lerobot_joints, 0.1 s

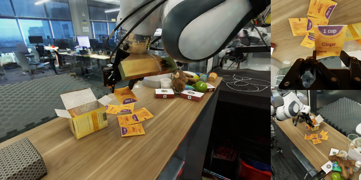R joints 15 16 -6 -115 -34 154 60, 694 90 142, 47 -18 -86, 40 92 3, 58. Camera 383 391 313, 59 -71 -38, -78 -63 -3
{"j1.pos": 15.1, "j2.pos": 16.3, "j3.pos": -6.1, "j4.pos": -115.3, "j5.pos": -33.5, "j6.pos": 154.1, "j7.pos": 60.3, "grip.pos": 70}

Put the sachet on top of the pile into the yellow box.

{"j1.pos": 20.1, "j2.pos": 17.3, "j3.pos": -10.3, "j4.pos": -112.4, "j5.pos": -46.8, "j6.pos": 158.0, "j7.pos": 71.3, "grip.pos": 22}
